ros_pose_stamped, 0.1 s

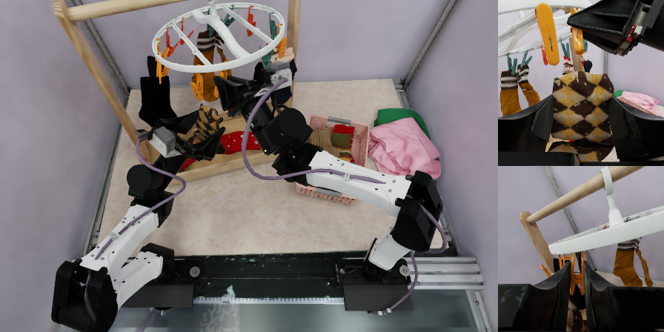R 331 94 466, 78 48 40, 62 -67 -40, 18. L 289 139 368, 63 -62 46, -68 -73 -6, 72. Camera -158 16 955, 48 4 -88, 0 -100 -4
right_pose: {position: {x: 0.3312, y: 0.0936, z: 0.4664}, orientation: {x: -0.547, y: -0.026, z: -0.733, w: 0.404}}
right_gripper: {position: 0.0178}
left_pose: {position: {x: 0.2889, y: 0.1394, z: 0.3682}, orientation: {x: 0.472, y: -0.212, z: 0.801, w: 0.301}}
left_gripper: {position: 0.0722}

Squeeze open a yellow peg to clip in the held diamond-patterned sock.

right_pose: {position: {x: 0.3302, y: 0.0877, z: 0.4620}, orientation: {x: -0.547, y: -0.040, z: -0.731, w: 0.406}}
right_gripper: {position: 0.0000}
left_pose: {position: {x: 0.3055, y: 0.1302, z: 0.3686}, orientation: {x: 0.507, y: -0.229, z: 0.767, w: 0.319}}
left_gripper: {position: 0.0621}
